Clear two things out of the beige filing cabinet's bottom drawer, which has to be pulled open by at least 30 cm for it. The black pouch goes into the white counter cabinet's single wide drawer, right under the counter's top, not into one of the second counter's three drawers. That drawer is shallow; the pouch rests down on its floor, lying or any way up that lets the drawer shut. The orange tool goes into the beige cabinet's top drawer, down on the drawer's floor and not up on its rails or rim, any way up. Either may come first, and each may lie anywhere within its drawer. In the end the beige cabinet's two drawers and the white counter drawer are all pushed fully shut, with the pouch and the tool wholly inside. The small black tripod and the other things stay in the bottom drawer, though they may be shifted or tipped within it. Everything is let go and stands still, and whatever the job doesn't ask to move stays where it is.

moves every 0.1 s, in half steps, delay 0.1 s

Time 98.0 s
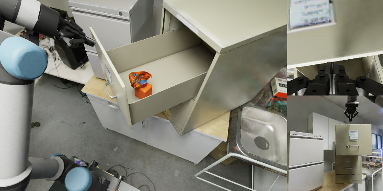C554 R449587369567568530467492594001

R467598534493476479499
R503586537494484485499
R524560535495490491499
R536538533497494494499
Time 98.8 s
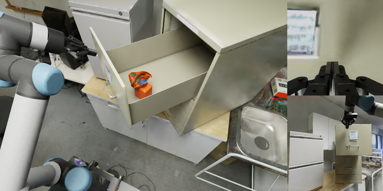C554 R448602376570561536454500589001

R538504521
R545504526
R568504537
R588504548
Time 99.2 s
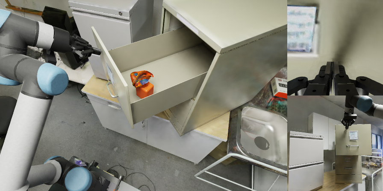C554 R452602378570561536454500589001

R619504564
R643504577
R664504588
R677504596
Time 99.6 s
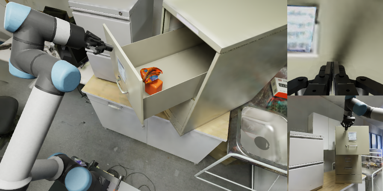C554 R464602384570561536454500589001

R685504599
R691504600
R693504600
R692504602
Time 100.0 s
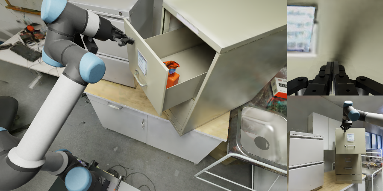C554 R485602395571561536454501589001

R687504599
R681506596
R662506586
R643506575
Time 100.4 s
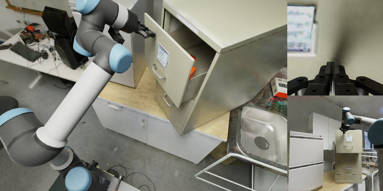C554 R507602407571561536454501589001

R613506561
R588506548
R558506534
R537506523
